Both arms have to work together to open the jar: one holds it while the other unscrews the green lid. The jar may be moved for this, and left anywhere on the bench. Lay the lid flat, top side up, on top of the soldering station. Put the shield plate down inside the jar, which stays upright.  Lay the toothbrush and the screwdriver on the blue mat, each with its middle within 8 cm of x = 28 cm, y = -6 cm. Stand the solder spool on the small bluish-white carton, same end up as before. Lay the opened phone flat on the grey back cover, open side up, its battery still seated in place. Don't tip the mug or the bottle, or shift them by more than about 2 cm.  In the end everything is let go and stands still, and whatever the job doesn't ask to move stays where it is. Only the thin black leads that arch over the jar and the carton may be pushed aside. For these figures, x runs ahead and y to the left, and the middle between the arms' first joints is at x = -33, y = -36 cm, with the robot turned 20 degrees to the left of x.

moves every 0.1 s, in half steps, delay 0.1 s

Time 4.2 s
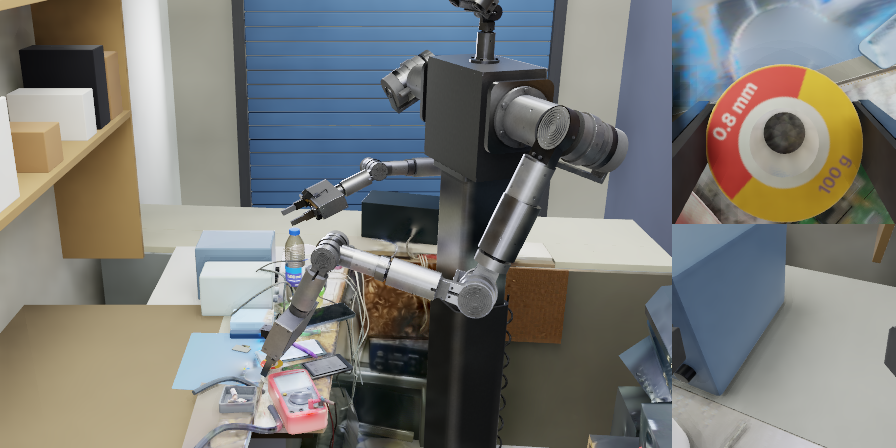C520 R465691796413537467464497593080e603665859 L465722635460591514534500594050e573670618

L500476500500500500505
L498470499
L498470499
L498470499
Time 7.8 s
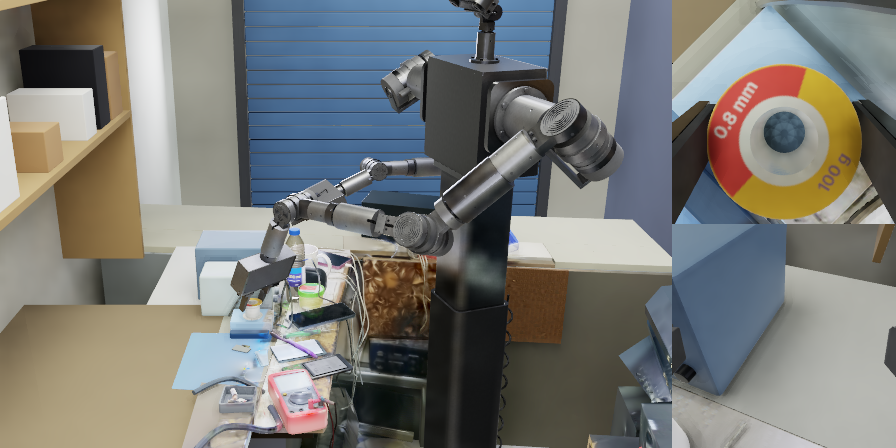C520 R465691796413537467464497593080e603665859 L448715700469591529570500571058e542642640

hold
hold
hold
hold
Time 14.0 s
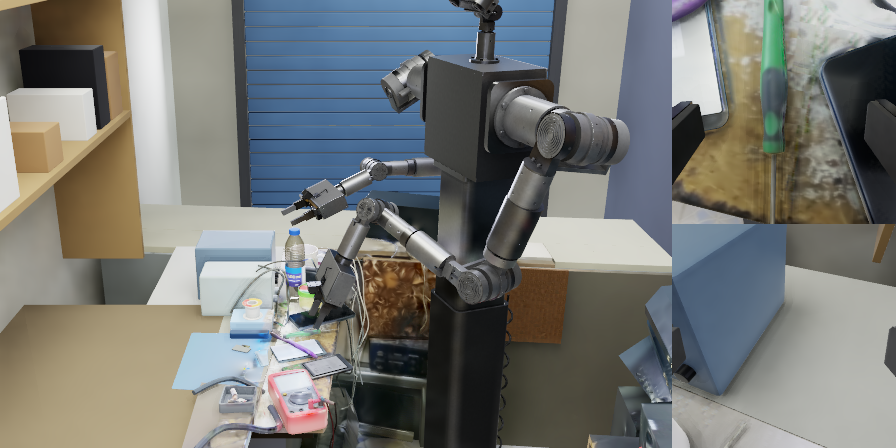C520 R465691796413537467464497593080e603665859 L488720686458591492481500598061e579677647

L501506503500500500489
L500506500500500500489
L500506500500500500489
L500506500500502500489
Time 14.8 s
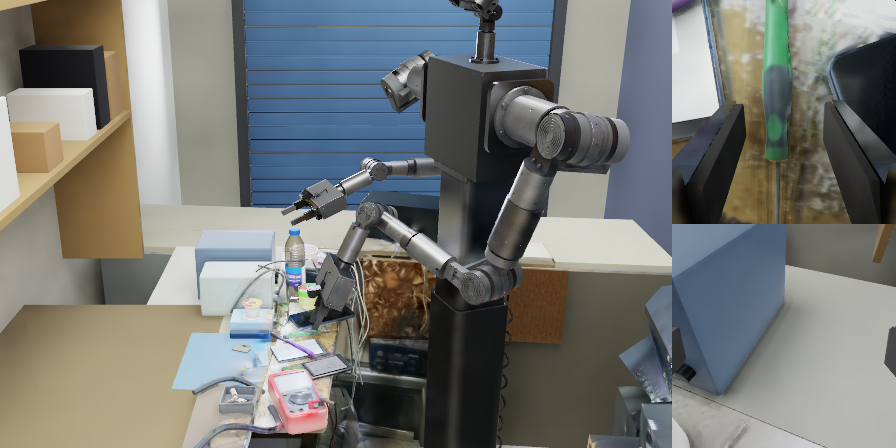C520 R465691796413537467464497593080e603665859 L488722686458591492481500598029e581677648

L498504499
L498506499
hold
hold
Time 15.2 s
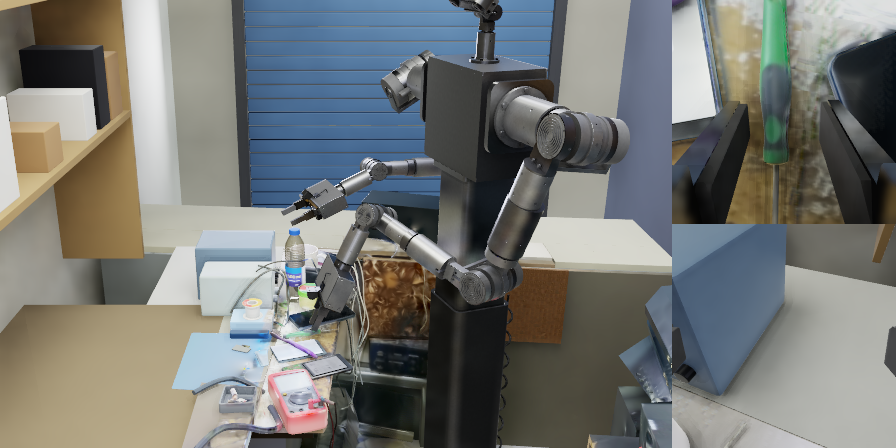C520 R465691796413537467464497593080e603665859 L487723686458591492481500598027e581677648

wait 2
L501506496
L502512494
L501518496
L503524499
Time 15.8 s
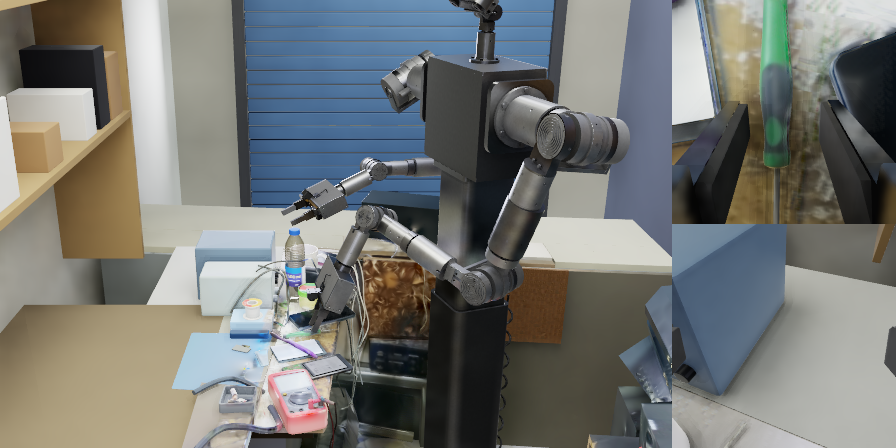C520 R465691796413537467464497593080e603665859 L487724686458590492482500598027e581677647

L501520498
L501512498
L501506498
Le508502507
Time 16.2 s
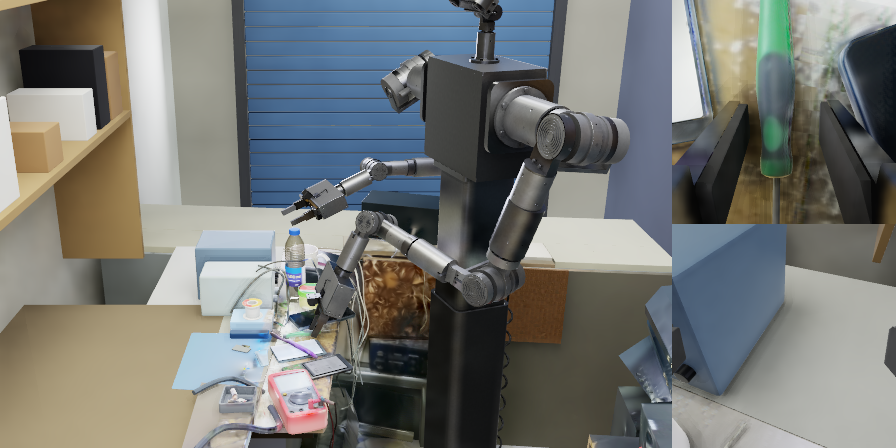C520 R465691796413537467464497593080e603665859 L487727686458590492482500598026e582678647

L501502498500500500495e506502507
L502502501501500498495
L503502499501500498489
L501502498500500500489
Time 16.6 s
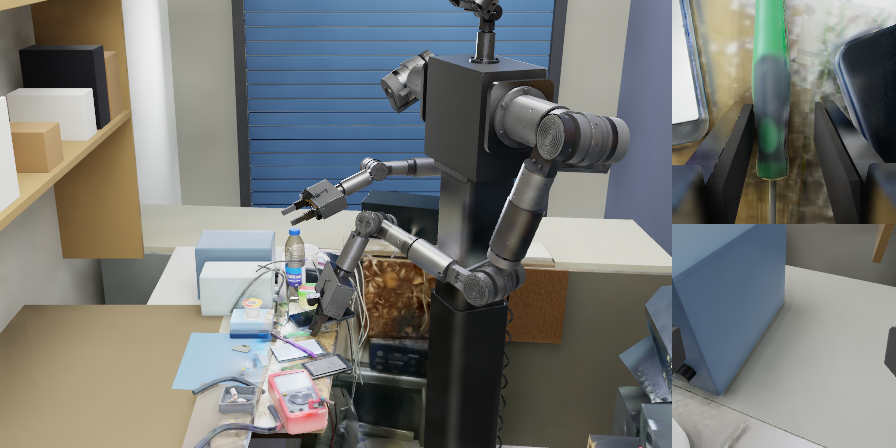C520 R465691796413537467464497593080e603665859 L487727686458590492482500598020e582678648

L501502498500500500491
L501502498500500500493
L500500500500500500493
L500500500500500500495
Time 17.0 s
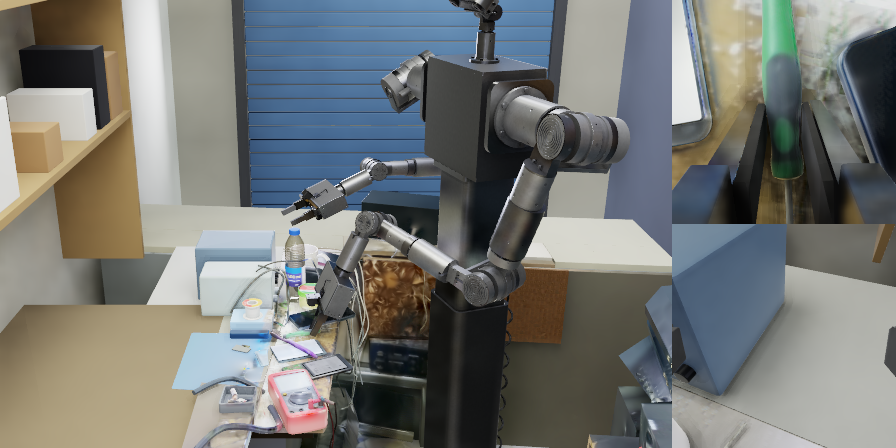C520 R465691796413537467464497593080e603665859 L487727686458590492481500598013e582678648

L501502498500500500495
L503490499500500500505
L502478501
L499470502
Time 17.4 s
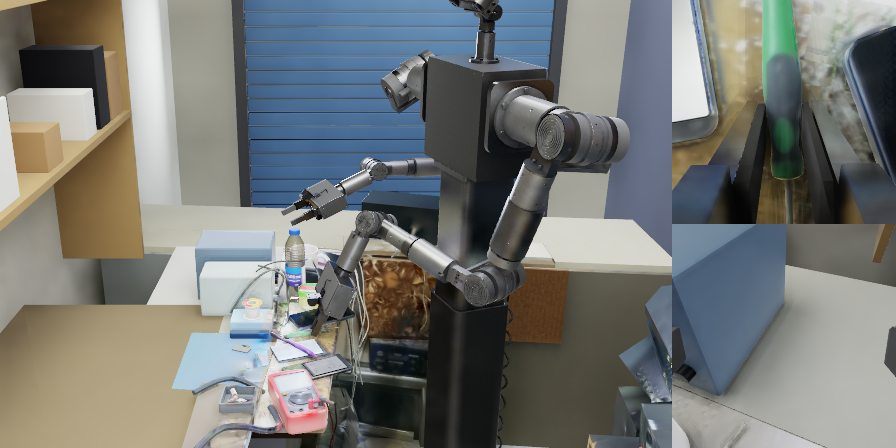C520 R465691796413537467464497593080e603665859 L488726685459591492481500598013e582678648

L497470501
L497470501
L497482501
L497480501
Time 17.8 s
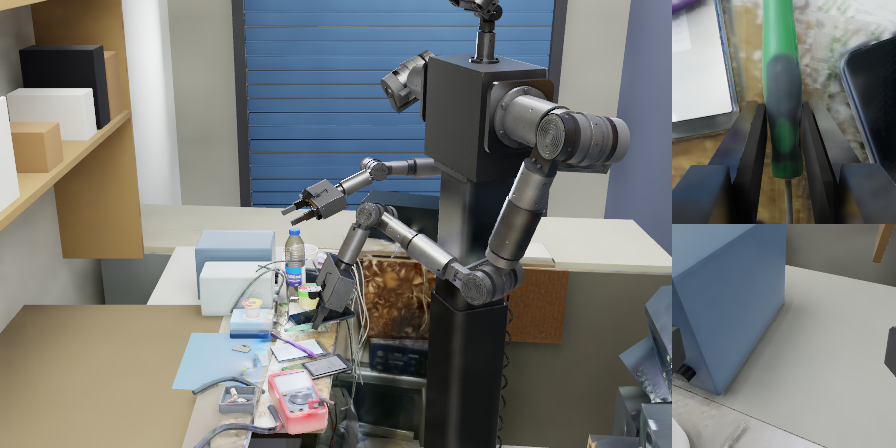C520 R465691796413537467464497593080e603665859 L488721685459591491481501598013e581677648

L500474500
L497470501
L497470503
L497468503
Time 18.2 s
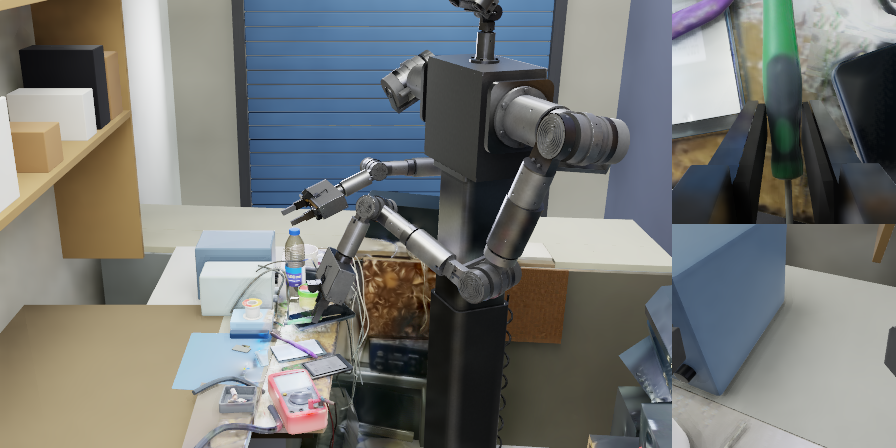C520 R465691796413537467464497593080e603665859 L488717685459591491481501598013e580677649

L499480502
L499494502
hold
hold
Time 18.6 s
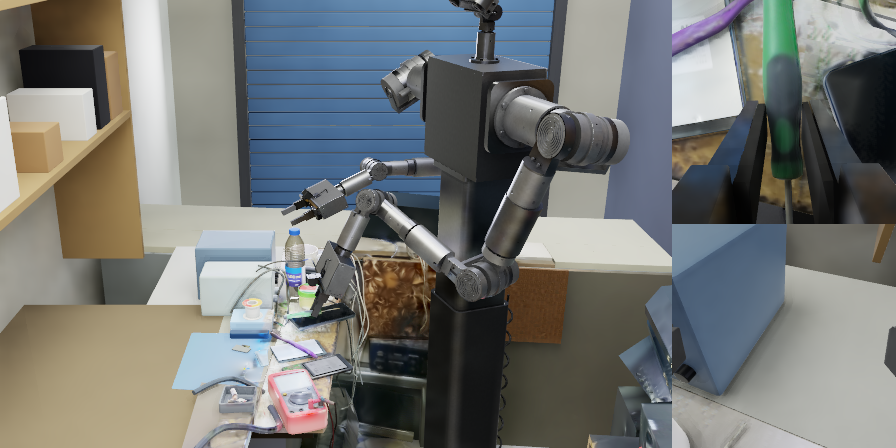C520 R465691796413537467464497593080e603665859 L488713685459591492481500598013e578676649

hold
L487504495498504499500e491496495
L457516478496508499500e470486478
L420528451492512497500e446472457
L389532421491516497500e426454441
L372524397494514498500e417440431
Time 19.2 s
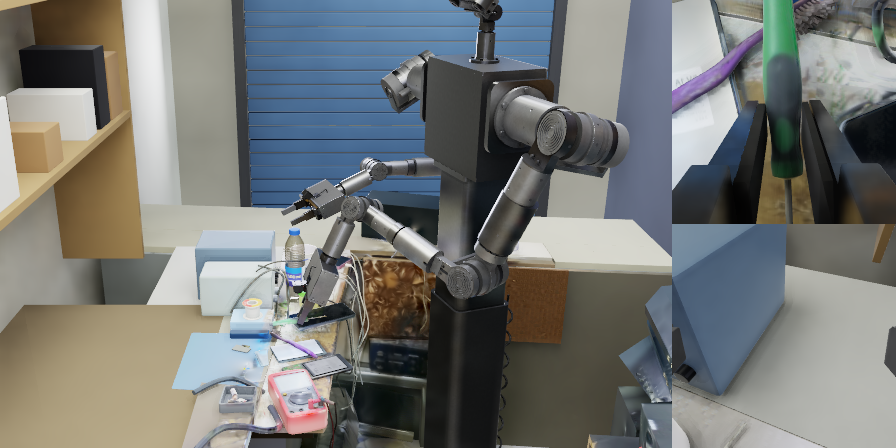C520 R465691796413537467464497593080e603665859 L476718680460591493490503599013e571671644

L362510372498508499500e414428426
L365492363501502503500e419422430
L384476374503498503500e432424441
L409468394504496506500e449434453
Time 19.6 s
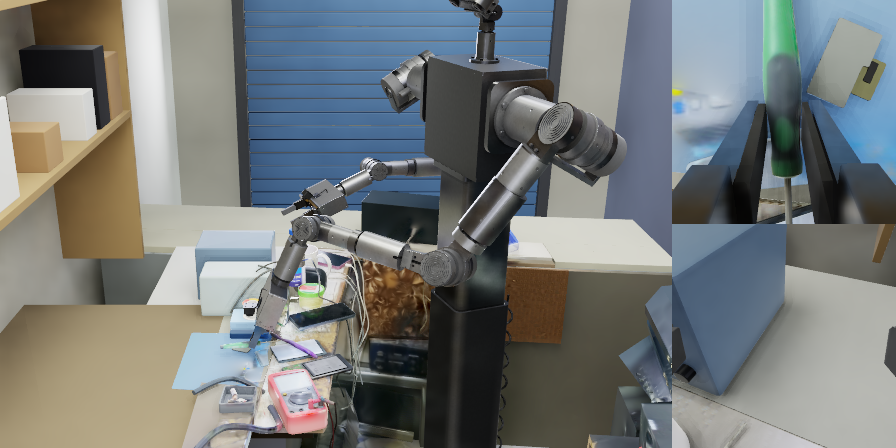C520 R465691796413537467464497593080e603665859 L447720654460591497496502600013e555657630

L443472434502496505500e472460473
L476486468e487480489
L495494492
hold
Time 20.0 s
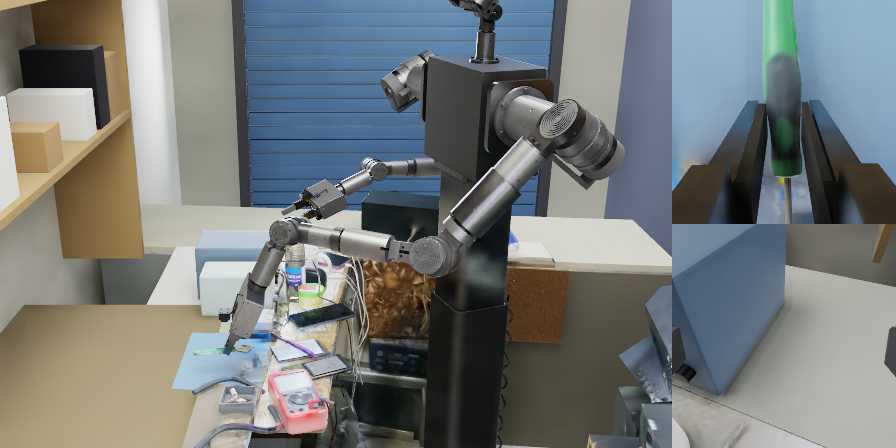C520 R465691796413537467464497593080e603665859 L440717644458591497494500600013e550650625

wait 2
L499512502
L499524502
L500530500
L503530499e498494489
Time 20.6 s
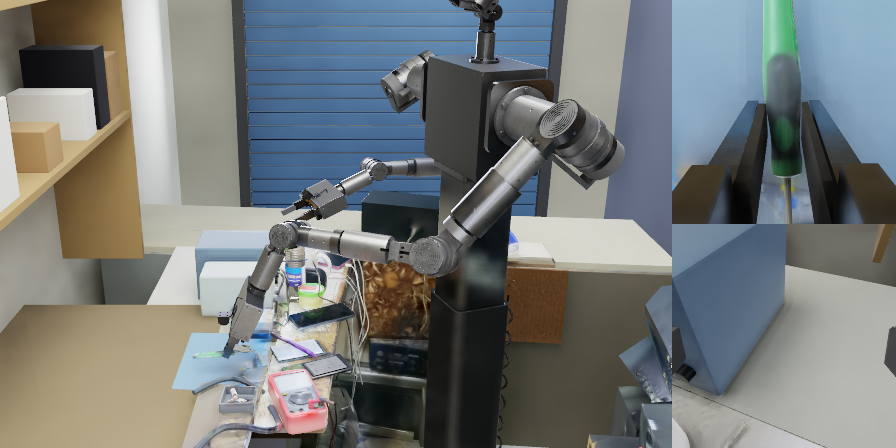C520 R465691796413537467464497593080e603665859 L440719644458591497494500600013e549650625

L502530501e497494486
L500526494
L500522496
L500516500
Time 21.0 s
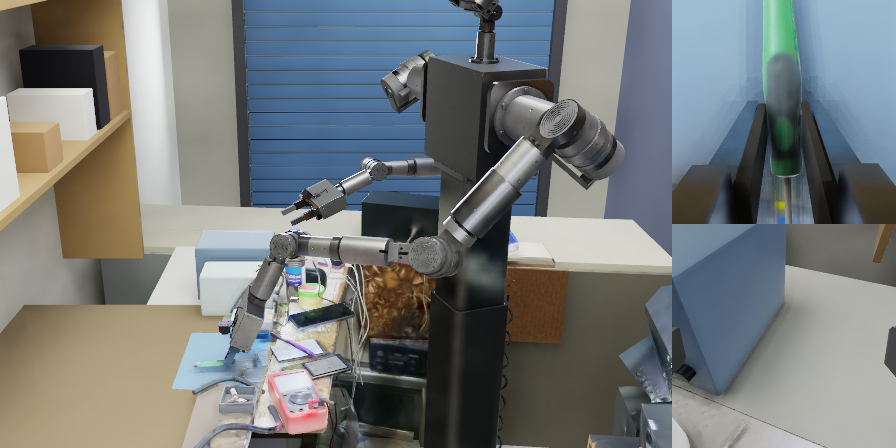C520 R465691796413537467464497593080e603665859 L440725644458591497494500600013e549650624

L502510501
L502506501500500500522e499496491
L500502500500500500522e497494490
L500500496500500500507
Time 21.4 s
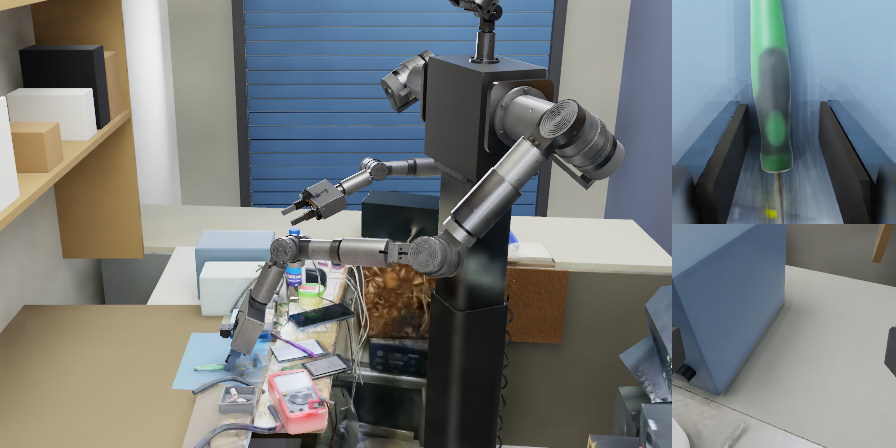C520 R465691796413537467464497593080e603665859 L440727646458591498494500600031e549650624

hold
hold
hold
L500488500
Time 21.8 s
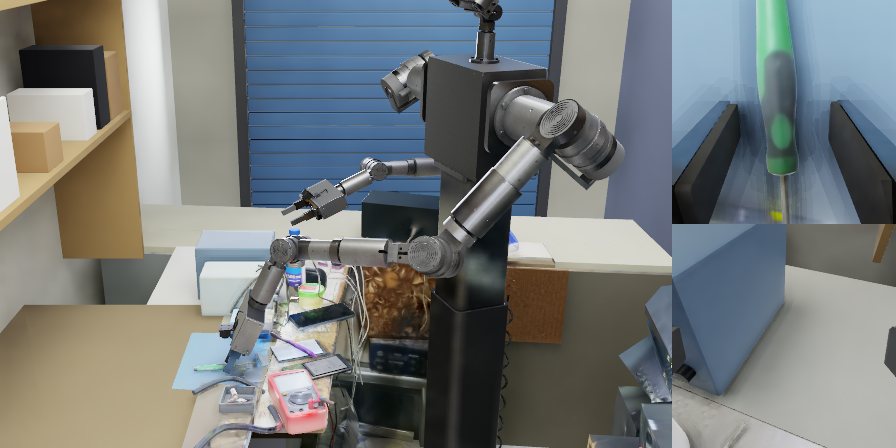C520 R465691796413537467464497593080e603665859 L440727645458591498494500600034e549649623

L500476500
L498470499
L498470499
L498470499
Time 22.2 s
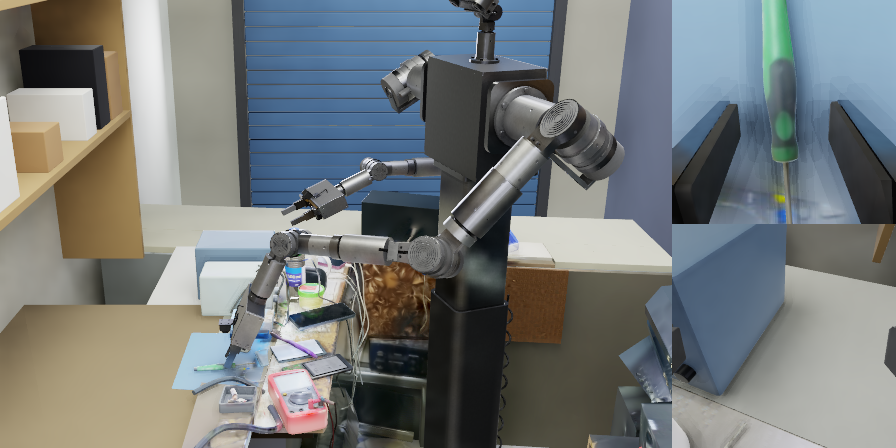C520 R465691796413537467464497593080e603665859 L440723645458591498494500600034e549649622

L498470499
L498474499
L500486500
L500496500
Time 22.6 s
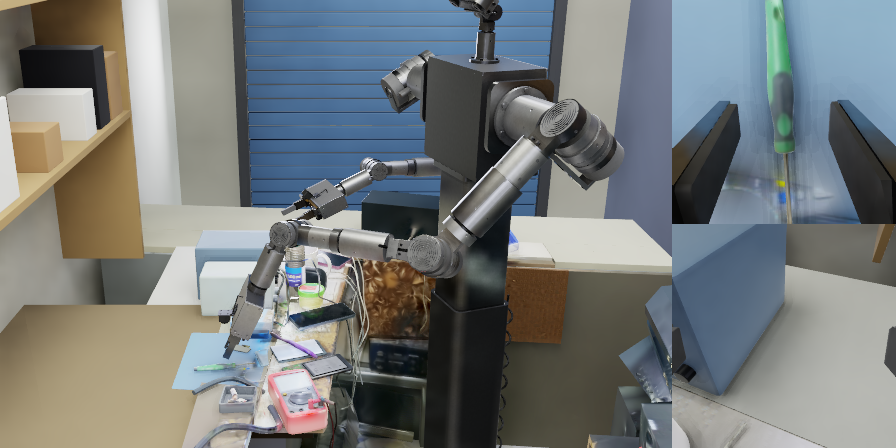C520 R465691796413537467464497593080e603665859 L440717645458591498494500600034e548648621

hold
hold
L503500503500504500500e501502496
L515502512499514497500e508508490
L532504523499528497500e518518479
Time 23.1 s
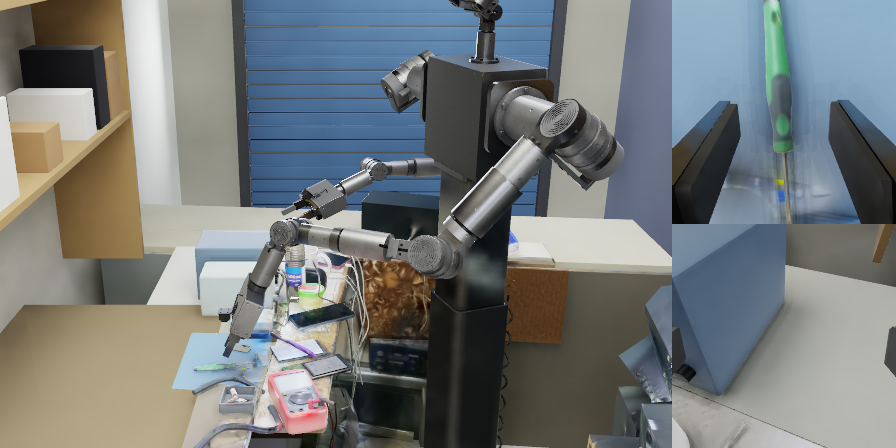C520 R465691796413537467464497593080e603665859 L441717645458591499497500600034e549649620

L549506535501540498500e531528469
L566508541500548496500e537532463
L578506544499554497500e541532460
L587504547500558500500e546532457
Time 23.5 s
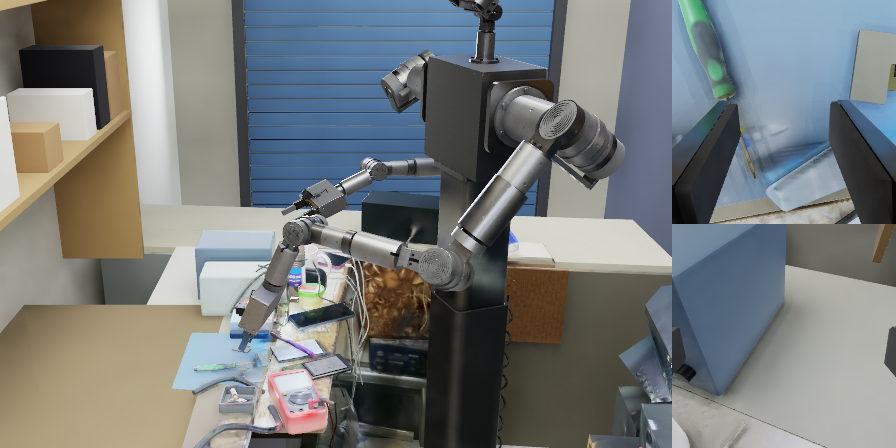C520 R465691796413537467464497593080e603665859 L453717655462592514535501594034e556654613

L595504548502560501500e548530458
L594500545502556501500e546526462
L586496538502548501500e540522468
L568496529504536501500e531516475
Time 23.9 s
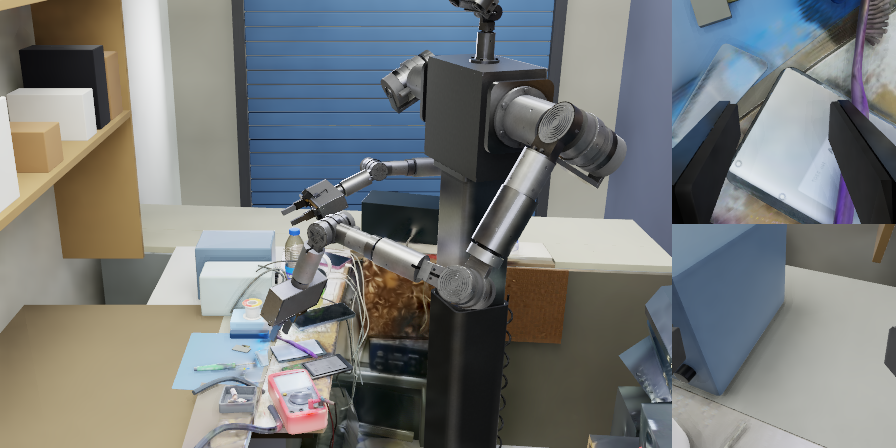C520 R465691796413537467464497593080e603665859 L470716665469591527567500574034e563659607

L541498515501520503500e521510484
L518502504500508500500e509504493
L504502501
hold
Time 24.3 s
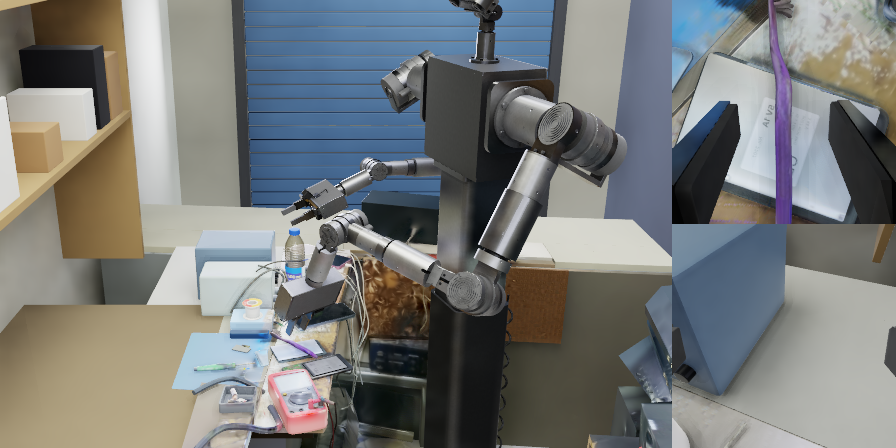C520 R465691796413537467464497593080e603665859 L478716668473591532577500564034e567661604

hold
hold
L497512501
L497524503
L497526503500498500500e513524528
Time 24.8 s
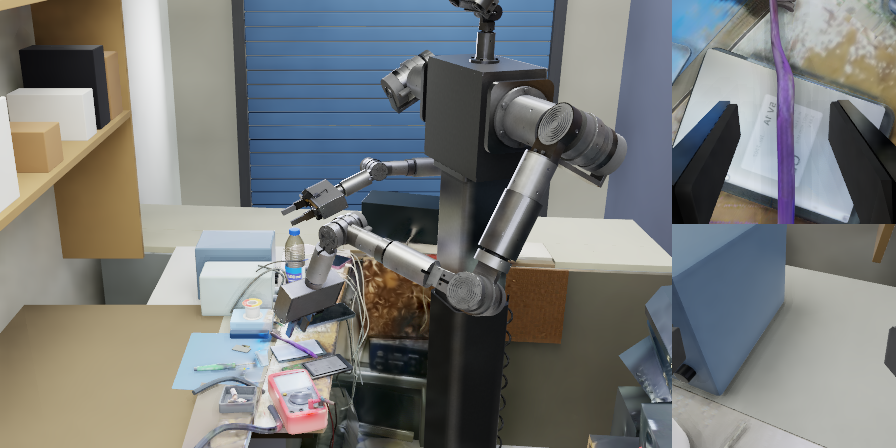C520 R465691796413537467464497593080e603665859 L478718668473591532577500564034e567661604

L499520504e514526531
L502522507
L500526504
L502526501
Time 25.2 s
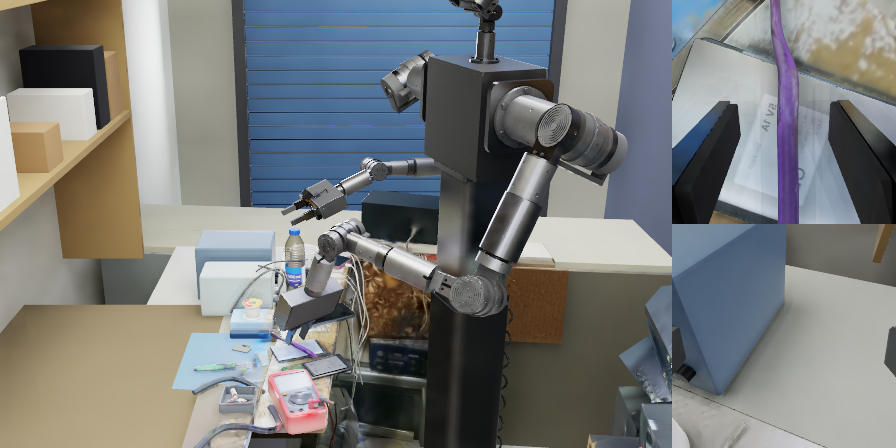C520 R465691796413537467464497593080e603665859 L477723668473591532576500565034e569665608

L502518501e510514519
L502510501e510514519
L502506505502500501495
L499502502500500500495
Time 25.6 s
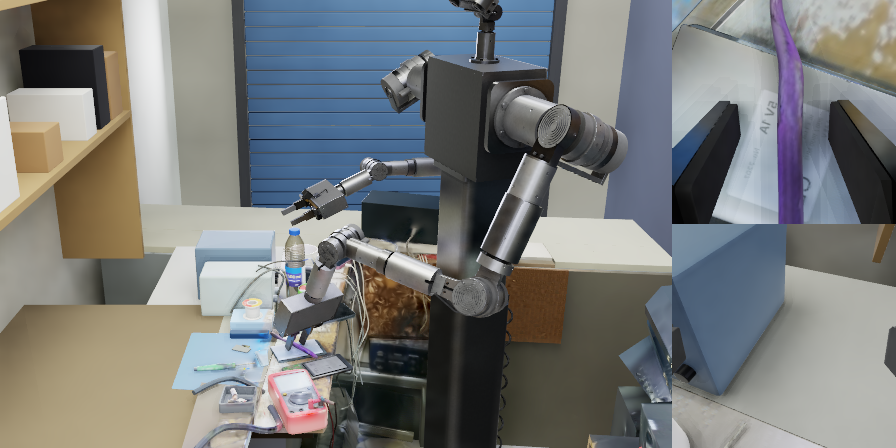C520 R465691796413537467464497593080e603665859 L477726668472590532576500565032e571667611

L500502500500500500489
L500500500500500500489
L502500501500500500489
L500502500500500500489
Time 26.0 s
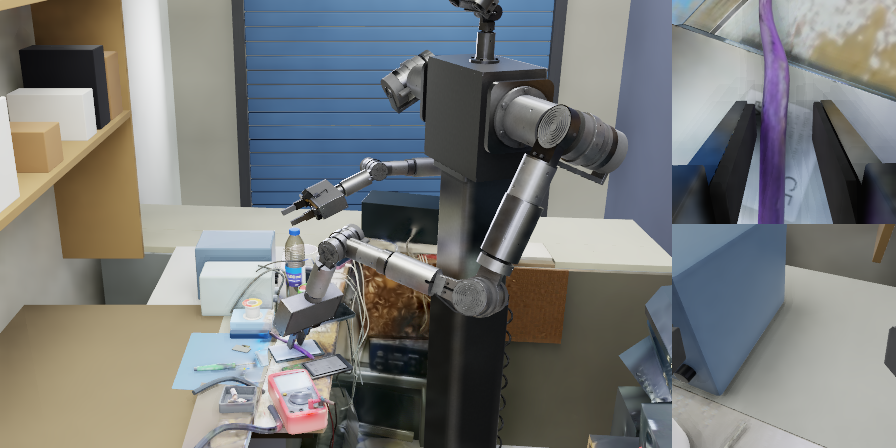C520 R465691796413537467464497593080e603665859 L477726669472590532576500565019e571667611

L500502500500500500491
L500500500500500500493
L500500500500500500495
L500498500500500500495
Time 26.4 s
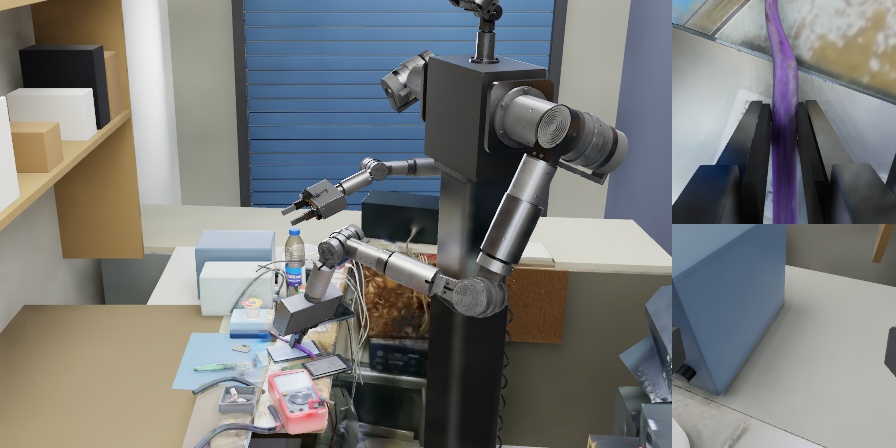C520 R465691796413537467464497593080e603665859 L477726669472590533576500565010e571667611

L500500500500500500495
L501500498500500500505
L500488500
L500476500
L498470499
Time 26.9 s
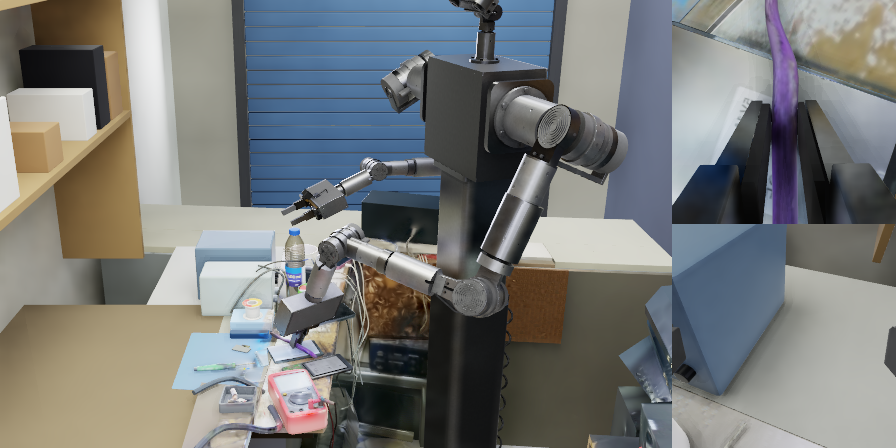C520 R465691796413537467464497593080e603665859 L477725669473591532576500565010e571667611

L498470499
L498480499
L498480499
L500474500e495500507
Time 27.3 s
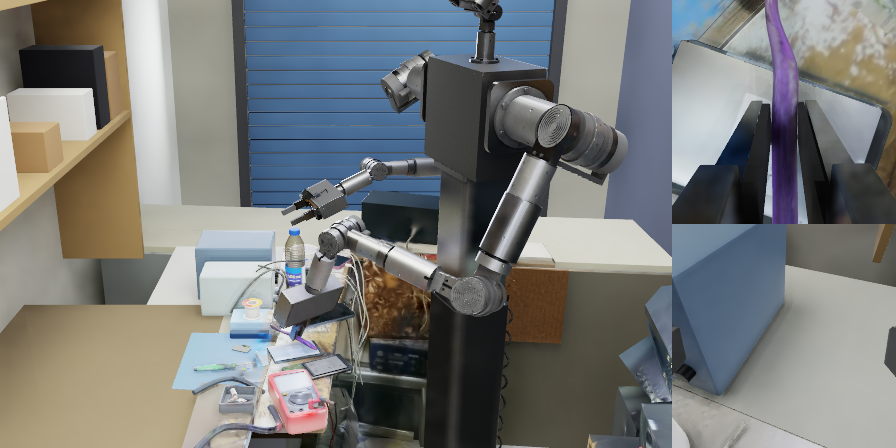C520 R465691796413537467464497593080e603665859 L478720669473591532576500564010e570666610

L498470499e495498509
L497470501
L499480502
L497490501
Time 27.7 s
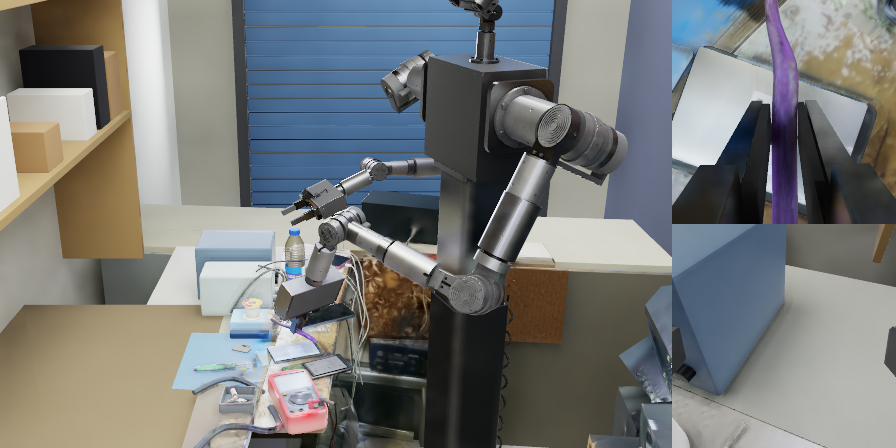C520 R465691796413537467464497593080e603665859 L478715668473591532576500565010e569665611

hold
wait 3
L496502499500496500500e497498501
L484506498499488497500e489494507
L465510496500480496500e476486513
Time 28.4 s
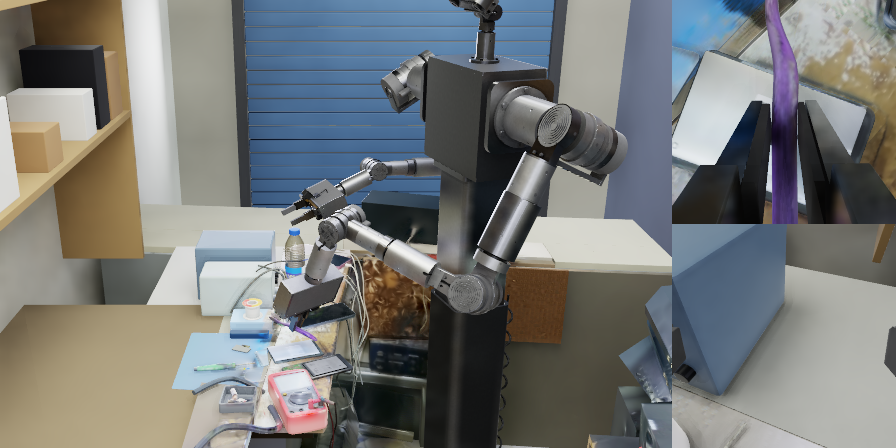C520 R465691796413537467464497593080e603665859 L477715668472591531574500567010e568664611

L449512494500472496500e467478515
L438516490498464495500e459472519
L430516487498458495500e454468526
L425512485497454497500e452462527
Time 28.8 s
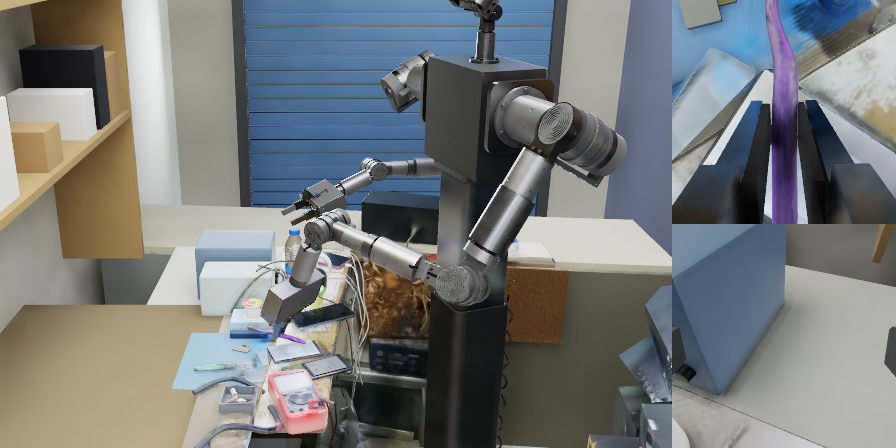C520 R465691796413537467464497593080e603665859 L466718666469592524555497583010e561660614

L423508482498454499500e451458529
L425504477497454501500e453458529
L429500474497456503500e457456531
L433494473496460505500e460456528
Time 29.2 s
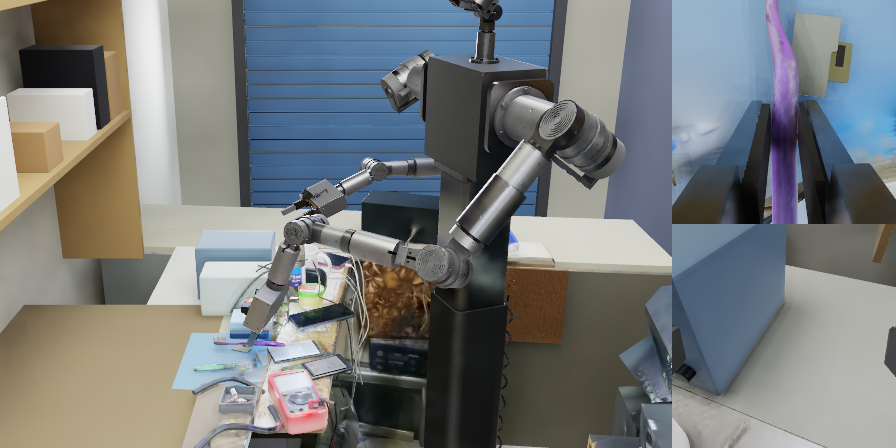C520 R465691796413537467464497593080e603665859 L448721660463592509518498598010e551651621

L441490474498466506500e465460525
L453488478498472506500e473468522
L466490481498478506500e481474516
L480492491499488504500e488484508
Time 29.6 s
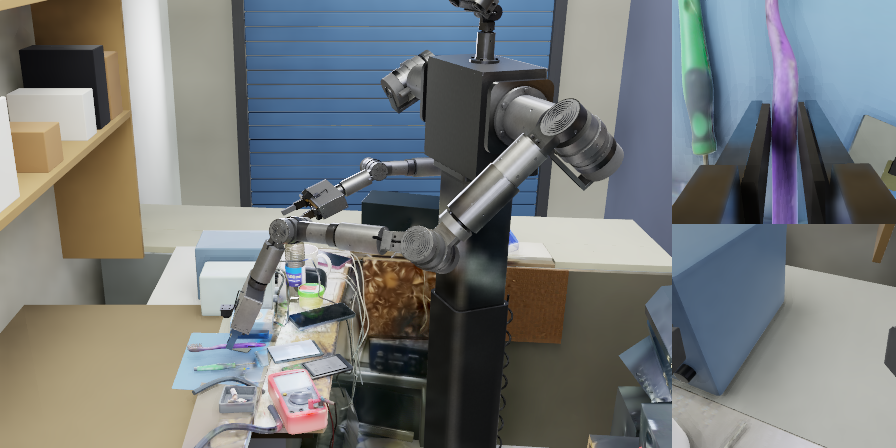C520 R465691796413537467464497593080e603665859 L439719655458591498496500600010e545645625

L491498495e494494504
hold
hold
hold
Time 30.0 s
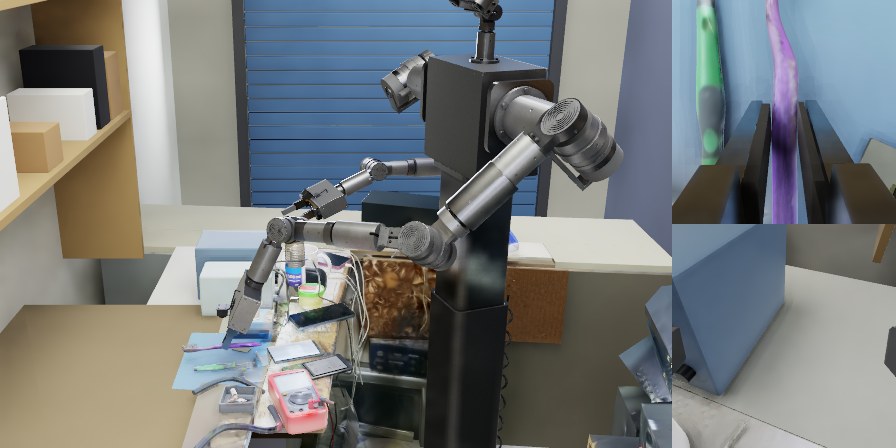C520 R465691796413537467464497593080e603665859 L438719654458591497494500600010e544643626

hold
L500512500
L500524500
L502528501
L502528501
L502528501e508512520
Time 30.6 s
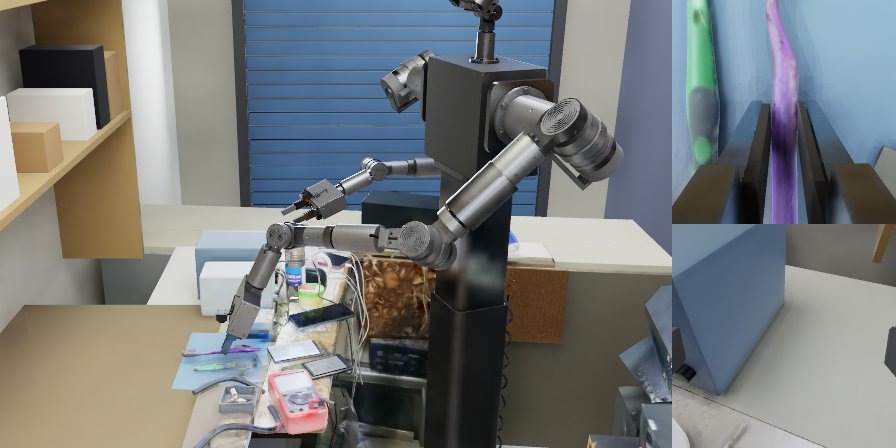C520 R465691796413537467464497593080e603665859 L437723654458591497494500600010e544644628

L502520501e506512519
L504514506
L501508503500500500517
L502504501500500500517
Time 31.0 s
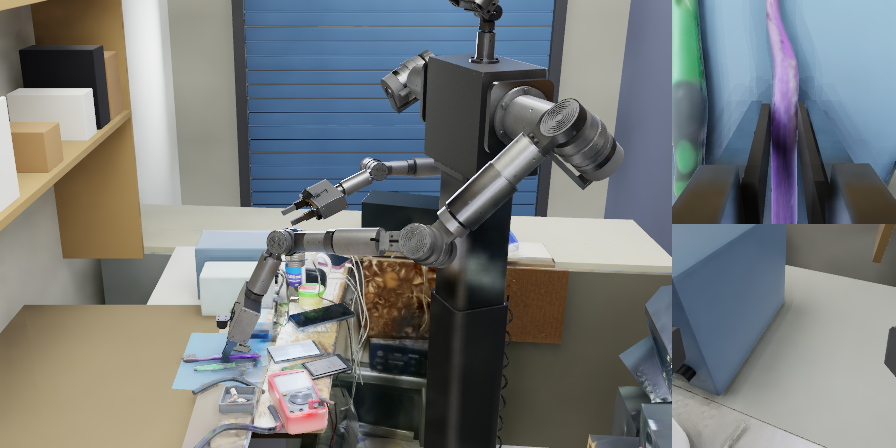C520 R465691796413537467464497593080e603665859 L437726654458590497494500600015e545645630

L499500502500500500506
L500502500
hold
hold
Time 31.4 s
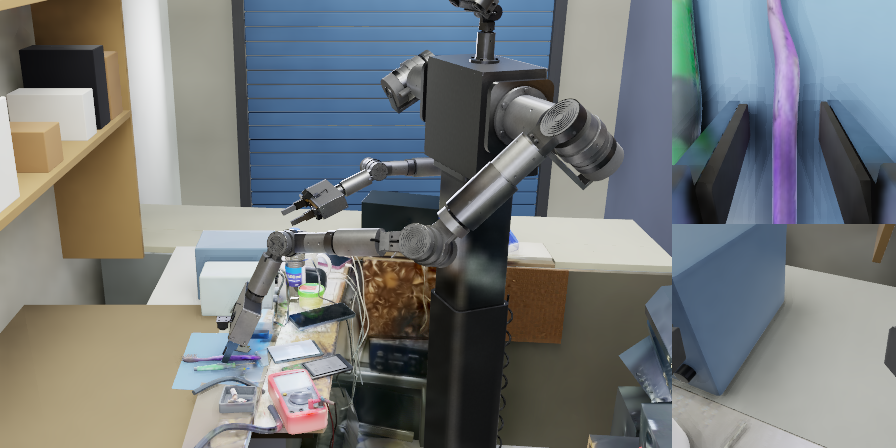C520 R465691796413537467464497593080e603665859 L437727654458591497494500600027e545645630

L500488500
L500476500
L498470499
L499472497
L498470499
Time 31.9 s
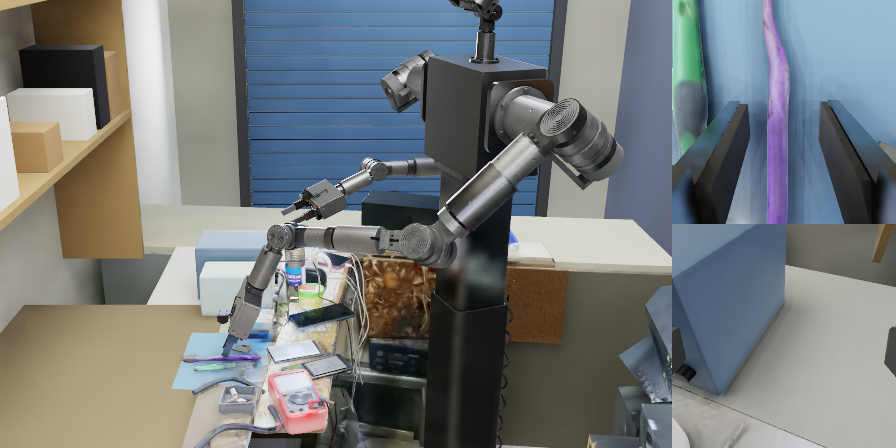C520 R465691796413537467464497593080e603665859 L438722655458591497495501600027e545645629

L498482499
L498482499502500501540
L500474500500500500540
L499478497500500500534
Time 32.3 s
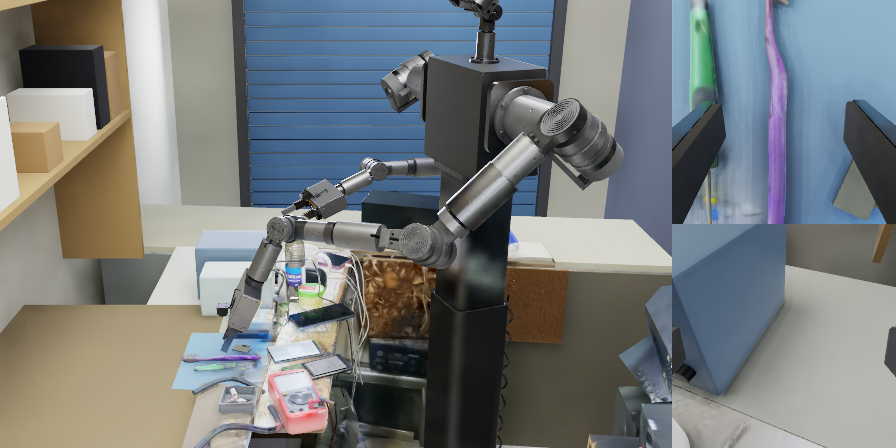C520 R465691796413537467464497593080e603665859 L438718655458591498494500600056e545645628

L498490499500500500514
hold
hold
hold
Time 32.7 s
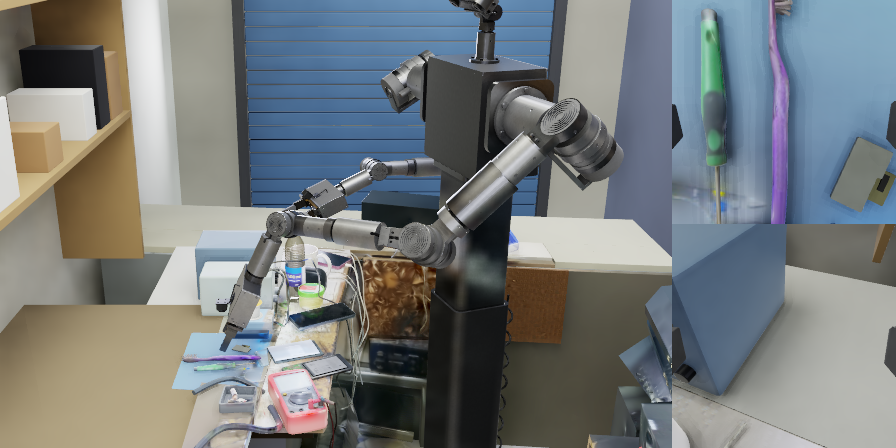C520 R465691796413537467464497593080e603665859 L437716655458591498494500600080e545645627

hold
L507502498501498498500e503504497
L529506496504492495500e512516490
L555510495505486491500e523528479
L581516487507480486500e534538472
L600516484509478482500e542546468
